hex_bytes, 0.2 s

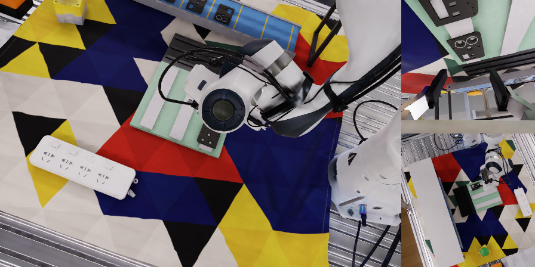R 197 675 474, 25 75 62, -85 -14 51, 66. Camera 743, 16 87 46, 98 -18 0

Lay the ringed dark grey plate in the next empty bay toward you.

7EB80B81276D7726D72DB
